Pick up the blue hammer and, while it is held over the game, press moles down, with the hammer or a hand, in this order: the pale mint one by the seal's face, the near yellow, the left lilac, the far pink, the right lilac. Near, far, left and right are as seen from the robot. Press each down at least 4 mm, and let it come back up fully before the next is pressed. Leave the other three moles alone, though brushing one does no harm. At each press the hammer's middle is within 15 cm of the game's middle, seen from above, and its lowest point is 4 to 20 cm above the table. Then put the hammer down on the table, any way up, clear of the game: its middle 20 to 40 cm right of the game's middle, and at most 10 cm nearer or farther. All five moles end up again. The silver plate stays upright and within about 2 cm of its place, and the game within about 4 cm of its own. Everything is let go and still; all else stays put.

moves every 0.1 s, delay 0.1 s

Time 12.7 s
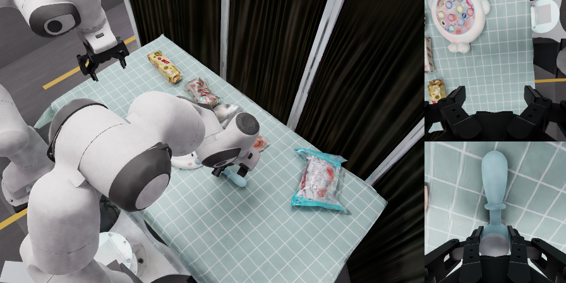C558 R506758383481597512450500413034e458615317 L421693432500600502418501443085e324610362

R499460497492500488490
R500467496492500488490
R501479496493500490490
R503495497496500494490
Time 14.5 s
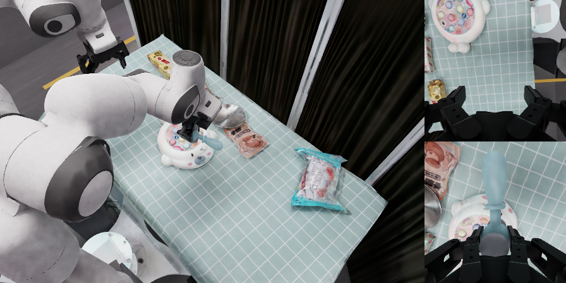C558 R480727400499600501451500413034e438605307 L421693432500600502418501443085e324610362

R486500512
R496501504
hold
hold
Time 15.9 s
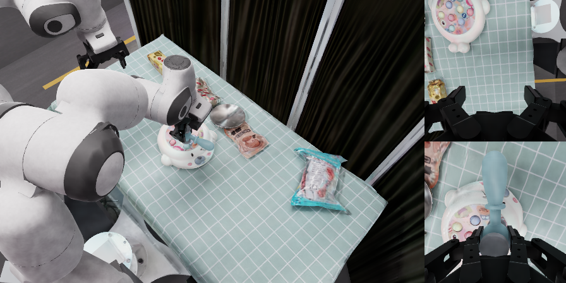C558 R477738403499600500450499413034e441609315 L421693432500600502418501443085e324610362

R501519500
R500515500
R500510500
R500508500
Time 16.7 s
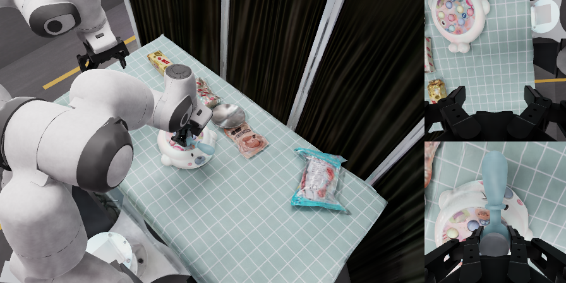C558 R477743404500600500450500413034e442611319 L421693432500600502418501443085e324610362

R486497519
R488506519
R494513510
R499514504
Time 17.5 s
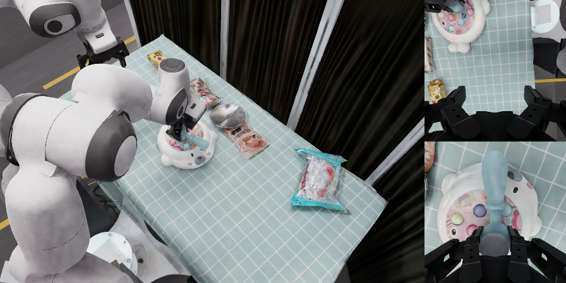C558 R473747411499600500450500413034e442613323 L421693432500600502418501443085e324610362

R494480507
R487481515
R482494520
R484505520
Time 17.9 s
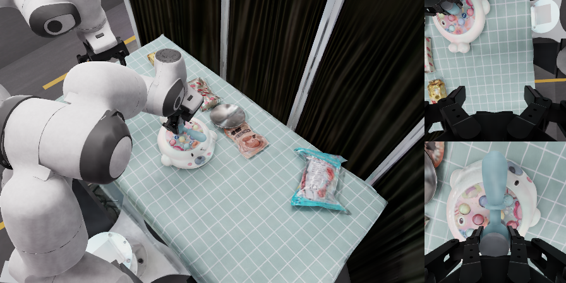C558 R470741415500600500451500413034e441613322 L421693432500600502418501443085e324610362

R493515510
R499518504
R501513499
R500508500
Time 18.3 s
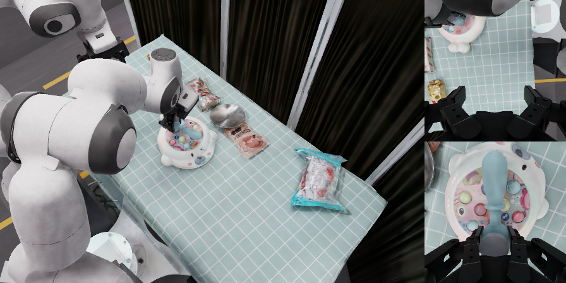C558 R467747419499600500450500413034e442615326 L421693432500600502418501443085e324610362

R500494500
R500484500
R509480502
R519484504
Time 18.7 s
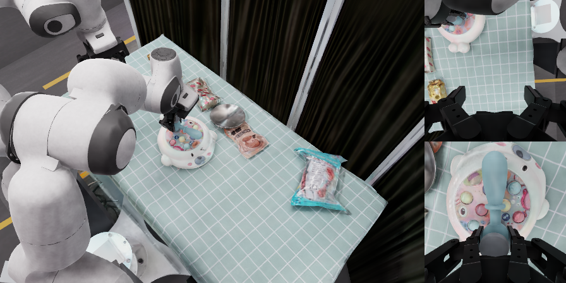C558 R467743419500600500450500413034e442615326 L421693432500600502418501443085e324610362

R526502506
R524515506
R511520505
R502515503
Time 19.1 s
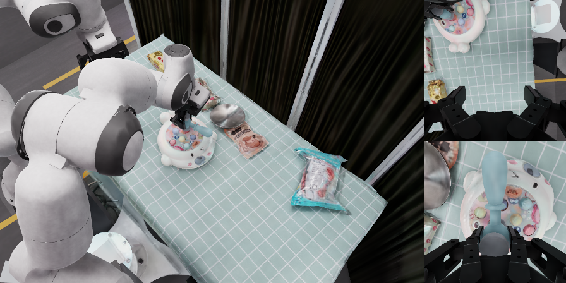C558 R477746421500600500450500413034e445617328 L421693432500600502418501443085e324610362

R497507501
R498506500
R499505500
R499504500
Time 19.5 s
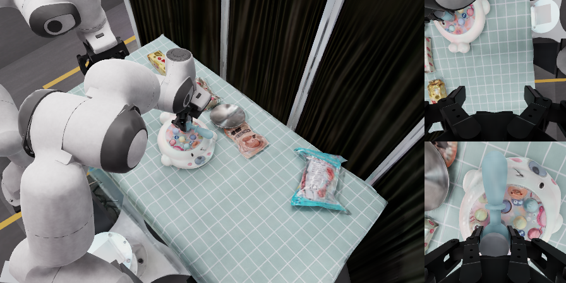C558 R477748421500600500451500413034e445618329 L421693432500600502418501443085e324610362

R499497500
R499491500
R506486492
R512484484
R516494478
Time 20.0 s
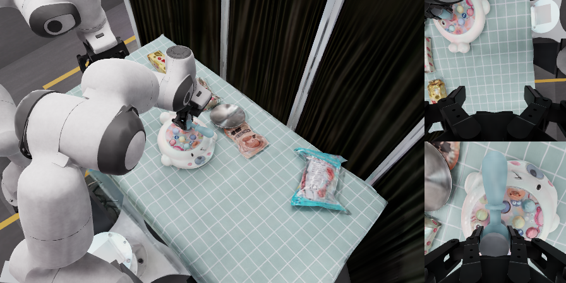C558 R478744420500600500450500413034e445617328 L421693432500600502418501443085e324610362

R514504479
R505512489
R500514497
R498511503
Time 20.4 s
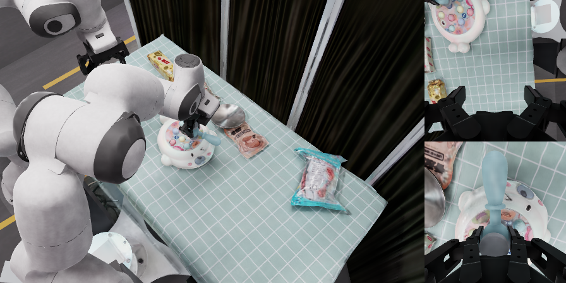C558 R483746413500600500450500413034e446615325 L421693432500600502418501443085e324610362

R499509502
R500503501
R499502500
R499502500
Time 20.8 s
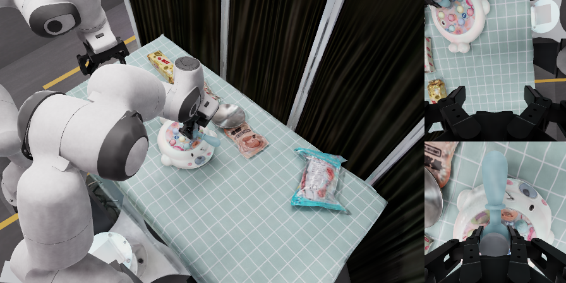C558 R483748413500600500451500413034e447616325 L421693432500600502418501443085e324610362

R499502500
R499502500
R499502500
R499502500
R499502500
R499494500
R499485500
R509475485
R518469469
R530481451501500501490
R532492446502500502490
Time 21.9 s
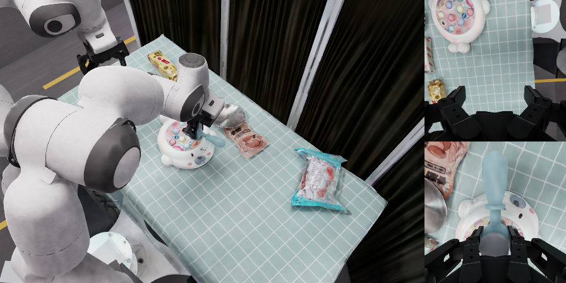C558 R489739405500600500450500413034e446612319 L421693432500600502418501443085e324610362

R532507446503500505490
R531512449505499507490
R526524458506499509490
R520534466506500509490
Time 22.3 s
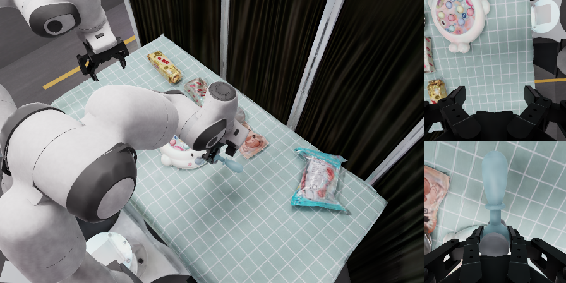C558 R504743381490599505450500413034e450609311 L421693432500600502418501443085e324610362

R510538484506500509490
R505535495506500508490
R500521503504499505490
R500513502502499503490
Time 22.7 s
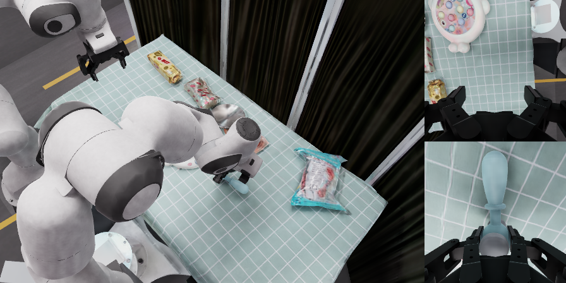C558 R507757375480597511450500413034e457613313 L421693432500600502418501443085e324610362

R499504502
hold
hold
hold
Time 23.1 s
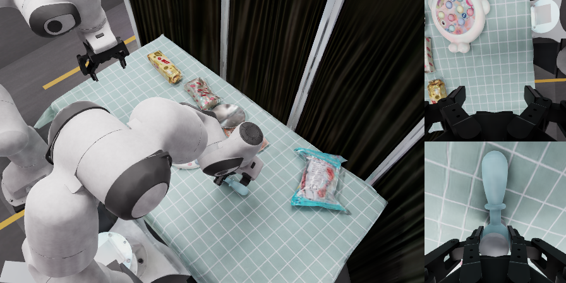C558 R507759376479597512451500413034e460615315 L421693432500600502418501443085e324610362

R500499501501500500540
R501499500500500500540
R500499500500500500540
R500499500500500500540
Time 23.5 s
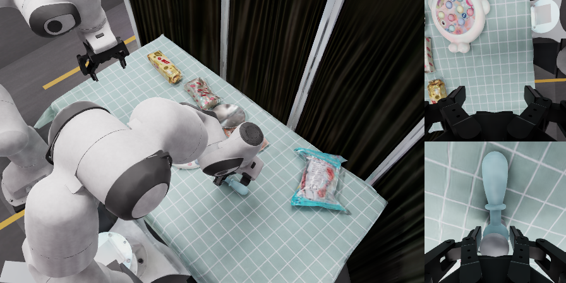C558 R507759376478597512451500413051e459614314 L421693432500600502418501443085e324610362

R502486499500500500534
R505473497500500500525
R507450494500500500516
R508438493499500500507
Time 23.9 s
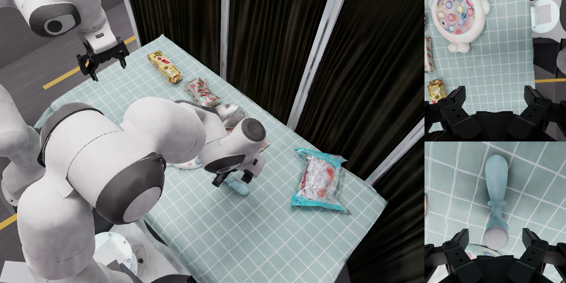C558 R509749376479597513451501413085e455611310 L421693432500600502418501443085e324610362

R504449495
R501467498
R500493499
hold
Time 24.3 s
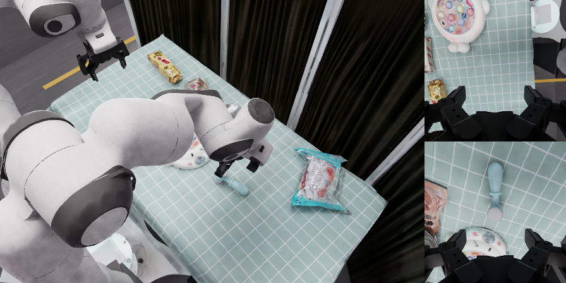C558 R510733375478597512451500413085e448606303 L421693432500600502418501443085e324610362

hold
hold
hold
hold
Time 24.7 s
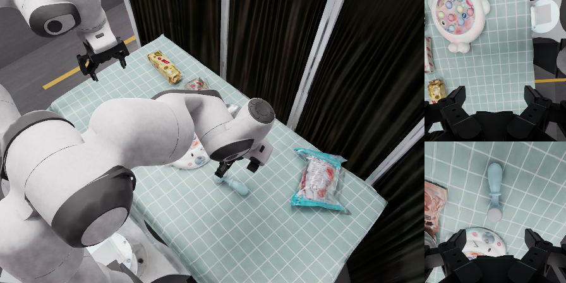C558 R510733374478597512451500413085e449606303 L421693432500600502418501443085e324610362

hold
hold
hold
hold
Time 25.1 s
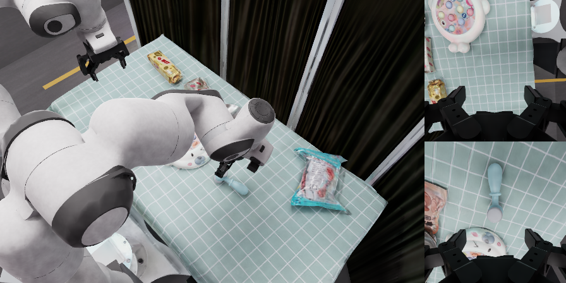C558 R510733374478597512451500413085e449606303 L421693432500600502418501443085e324610362

hold
hold
hold
hold
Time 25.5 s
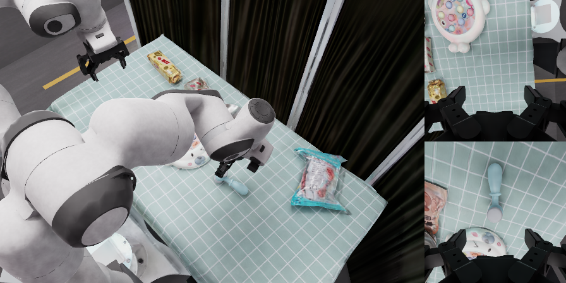C558 R510733374478597512451500413085e449606303 L421693432500600502418501443085e324610362

done
